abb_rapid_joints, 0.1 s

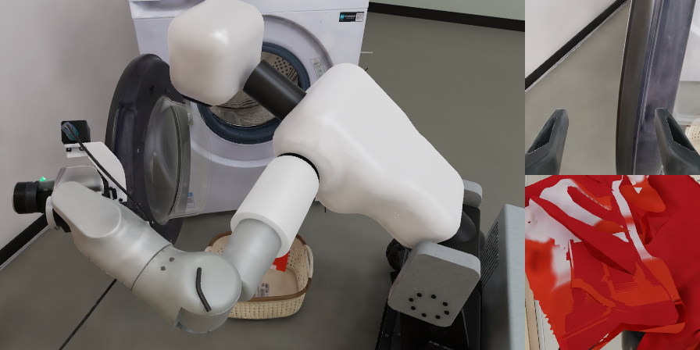R joints -42 -44 68 -34 92 -29 -27, 115 -37 349, 61 57 -54, -13 -61 -78, 10. L joints -4 88 67 -6 -101 -44 40, 284 272 649, 62 -71 -33, -77 -63 -8, 41. Camera -149 579 1028, 32 -69 -65, -91 -42 0
T_ROB_R: MoveAbsJ [-41.7,-44.2,68.2,-34.3,92.2,-29.3,-26.9], vmax, fine, tool0;
T_ROB_R: g_MoveTo 9.8;
T_ROB_L: MoveAbsJ [-4.4,88.4,67.0,-6.2,-101.2,-44.3,40.5], vmax, fine, tool0;
T_ROB_L: g_MoveTo 40.8;

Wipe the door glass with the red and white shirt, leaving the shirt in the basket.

T_ROB_R: MoveAbsJ [-41.7,-44.2,68.1,-34.2,92.3,-29.4,-26.8], vmax, fine, tool0;
T_ROB_R: g_MoveTo 0.0;
T_ROB_L: MoveAbsJ [-5.0,88.1,66.4,-6.2,-101.3,-44.3,40.7], vmax, fine, tool0;
T_ROB_L: g_MoveTo 41.1;
